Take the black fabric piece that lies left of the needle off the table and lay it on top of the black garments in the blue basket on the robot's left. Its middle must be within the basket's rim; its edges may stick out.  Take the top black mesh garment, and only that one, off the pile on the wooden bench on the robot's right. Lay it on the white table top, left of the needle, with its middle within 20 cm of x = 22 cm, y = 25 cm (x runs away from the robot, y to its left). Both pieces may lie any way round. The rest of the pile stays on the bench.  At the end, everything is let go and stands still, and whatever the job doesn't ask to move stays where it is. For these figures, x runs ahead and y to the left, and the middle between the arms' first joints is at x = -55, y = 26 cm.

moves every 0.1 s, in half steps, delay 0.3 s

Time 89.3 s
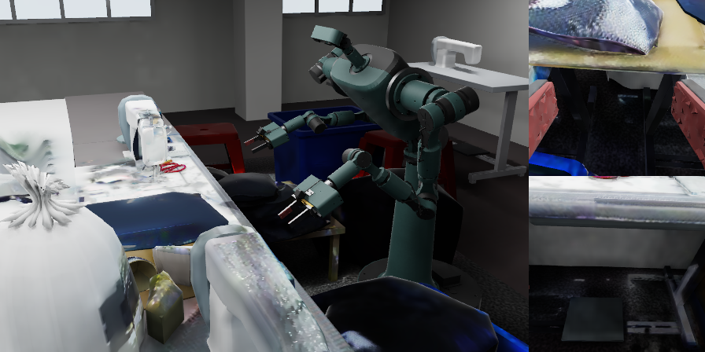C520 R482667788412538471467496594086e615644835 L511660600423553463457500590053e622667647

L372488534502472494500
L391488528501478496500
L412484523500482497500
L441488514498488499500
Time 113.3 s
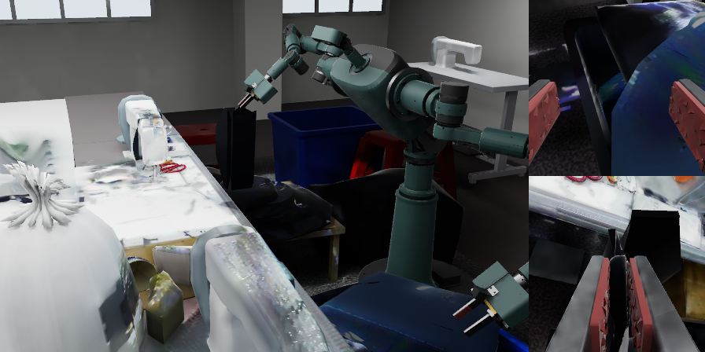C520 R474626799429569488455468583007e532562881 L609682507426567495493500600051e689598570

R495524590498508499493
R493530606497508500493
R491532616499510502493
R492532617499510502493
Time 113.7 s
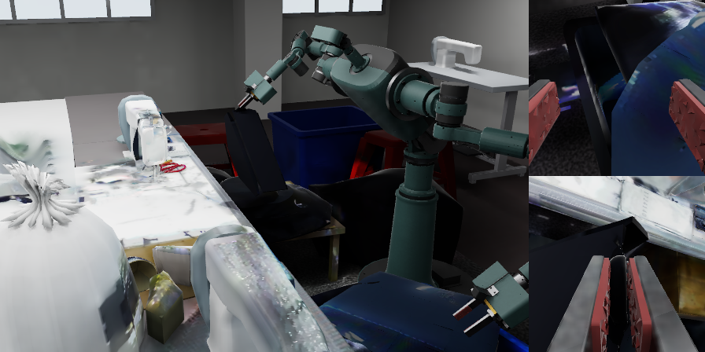C520 R473629810428569488455467583007e547571887 L609682507426567495493500600051e689598570

R494532619497510500494e616536485
R493532620497510500494
R492532617500508500494
R492532617500508500494e545454485
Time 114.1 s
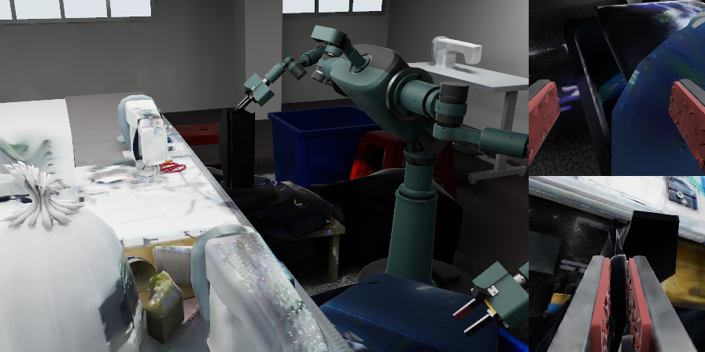C520 R471635833427568492460467585007e576584890 L609682507426567495493500600051e689598570

R494530609499508502494e525436489
R496528603500506500494
R497524584501504498500
R498518565500504500500
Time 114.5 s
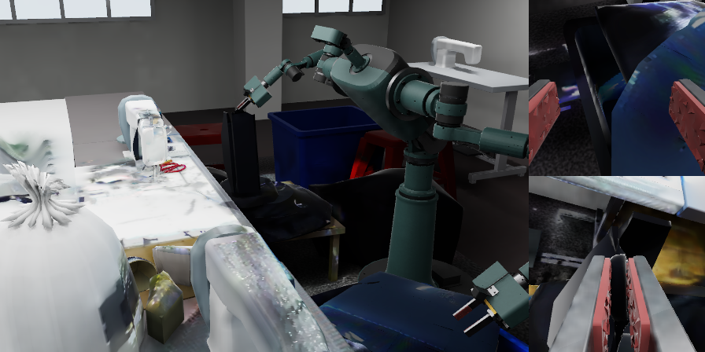C520 R469642858426567496465467588003e590581887 L609682507426567495493500600051e689598570

R498512540
R499508526e484464498
R499504512e488470499
hold
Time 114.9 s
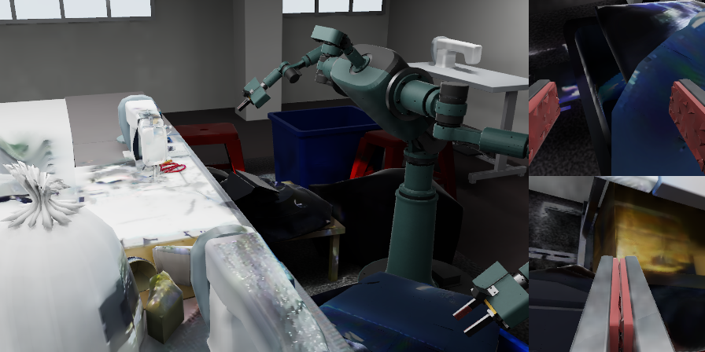C520 R468646874426567498467466588000e590573886 L609682507426567495493500600051e689598570

hold
hold
hold
hold
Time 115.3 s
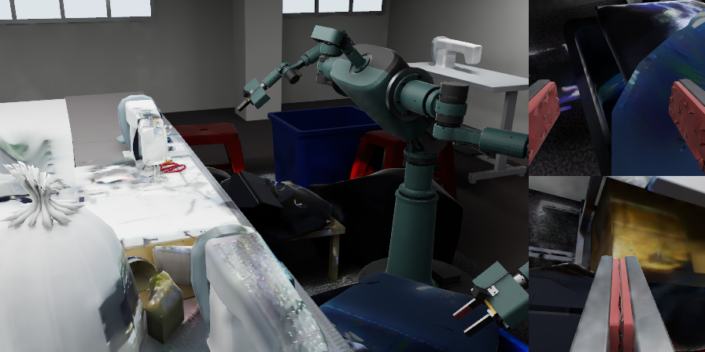C520 R468647876426567498467466588000e588568886 L609682507426567495493500600051e689598570

hold
R510510490498502499540
R520518482497504498540
R538538464493504495540
R556554449489506495540e537536490
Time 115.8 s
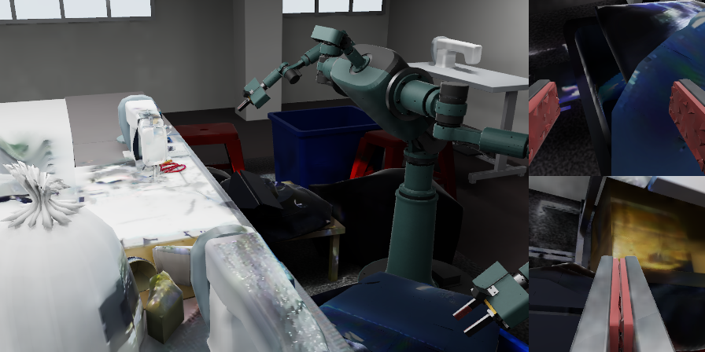C520 R468647876426567498467466588005e589569885 L609682507426567495493500600051e689598570

R564562442487506493539e542538486
R567566440489504492523
R569566438487506493506
R569564438487506493500
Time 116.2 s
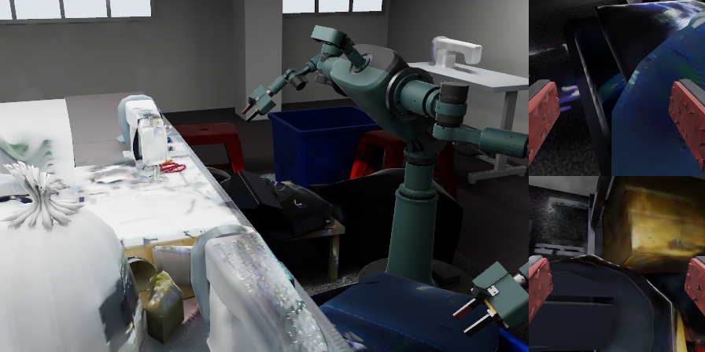C520 R477656868428570497470473592071e596577884 L609682507426567495493500600051e689598570

R566564439487506493500e543542471
R565562441489506492500e539536469
R555552451490504493500
R544542460491506496500
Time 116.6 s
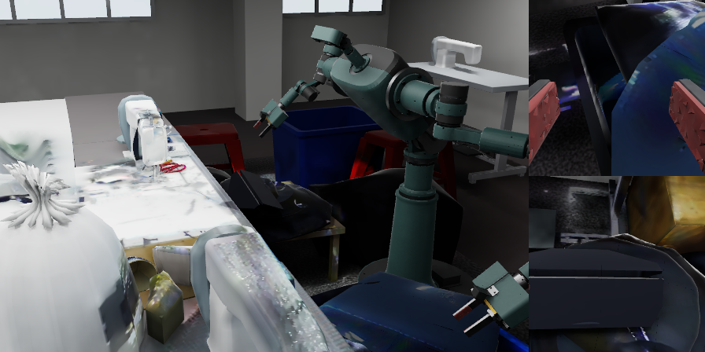C520 R492670855432573494472483595085e606589878 L609682507426567495493500600051e689598570

R529528474495504497500
R517518483e507504493
R506508492e500496500
R502502497
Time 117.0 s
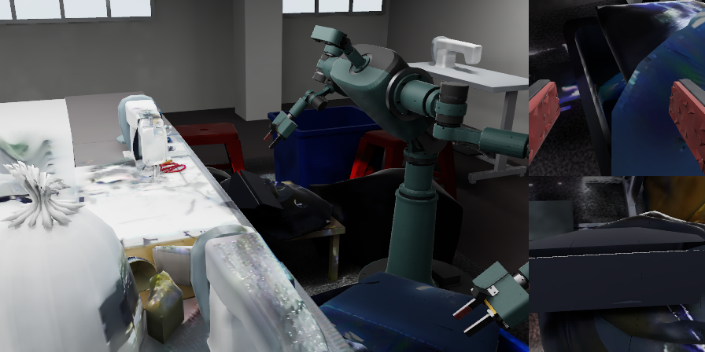C520 R502681845435576491476491597085e614596872 L609682507426567495493500600051e689598570

hold
hold
hold
hold
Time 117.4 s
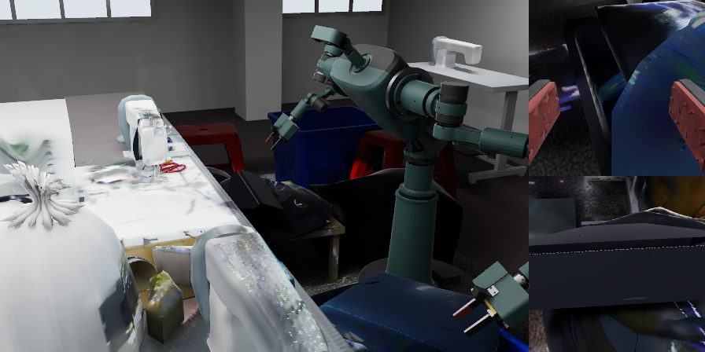C520 R503682844436576491476491597085e614597871 L609682507426567495493500600051e689598570

R501506488504504501466
R502512480510506500466
R503522458523512502479
R504532439533518502494
R502536428536522504500
R502538425539524504500
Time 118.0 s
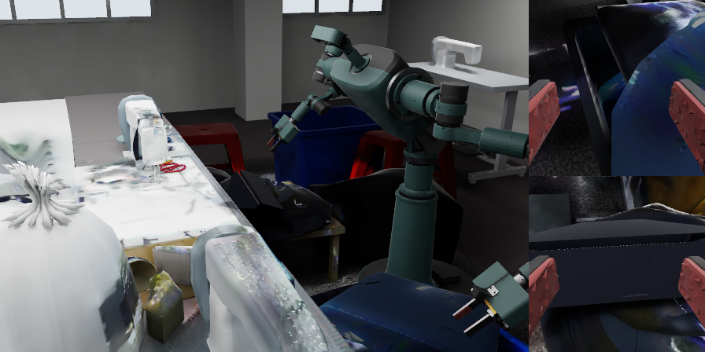C520 R505684841436577499479484597056e616606866 L609682507426567495493500600051e689598570

R504538422538524502500e463630366
R504536422538522502500e456602373
R505536425540522502500
R504538422540522502500
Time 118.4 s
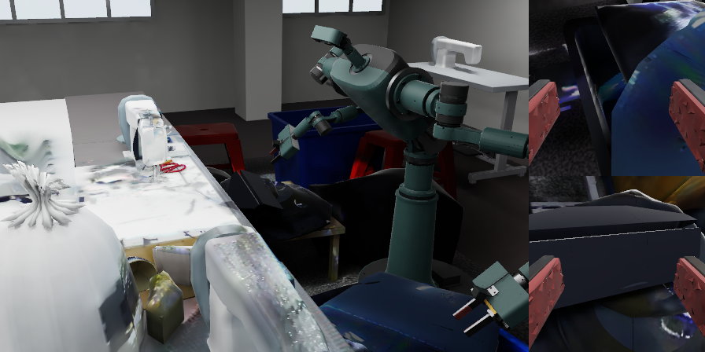C520 R506693827437572530495457590052e616638840 L609682507426567495493500600051e689598570

R504536422540522502500
R504536422540522502500
R504548422540522502500
R503558424540522502500
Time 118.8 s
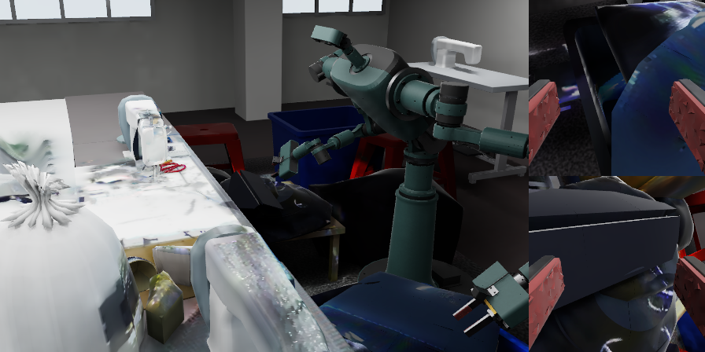C520 R508701812445557560509432573052e605655813 L609682507426567495493500600051e689598570

R503574441532518500500
R501588454522512501500
R501580478513506499500
R497564490
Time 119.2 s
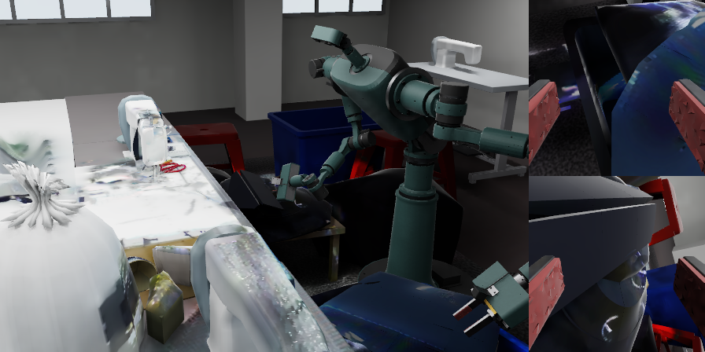C520 R509713796455536582520415548052e588662790 L609682507426567495493500600051e689598570

R500544497
R498526499
R498512499
hold
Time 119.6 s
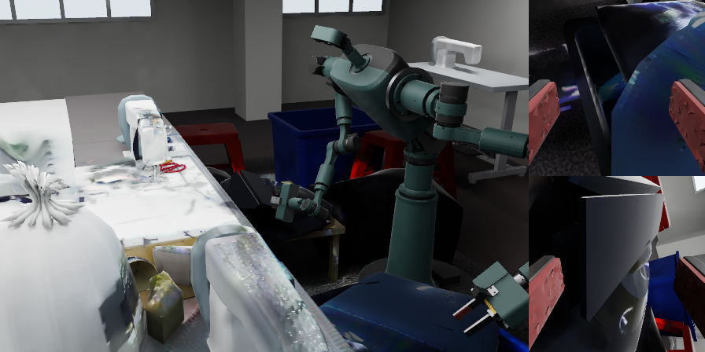C520 R510728793459529586521411540052e573663778 L609682507426567495493500600051e689598570

hold
hold
R495504511
R489506522503500502500
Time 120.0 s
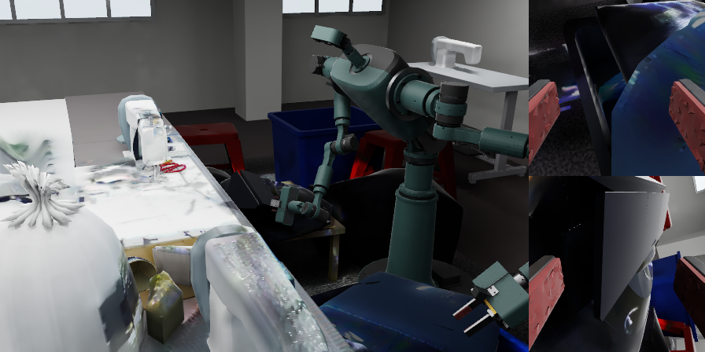C520 R509730792459529586521411540052e570663777 L609682507426567495493500600051e689598570

R483508537506502502500
R479512546506502502500
R477512550508502503500
R477512550508502503500
R479510539
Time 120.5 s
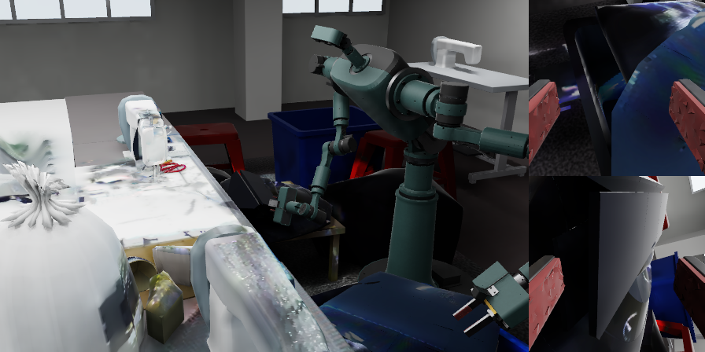C520 R507732797459526587523410538052e568664779 L609682507426567495493500600051e689598570

R484508533503500502500
R489506522
R493504513503500500500
R497502508
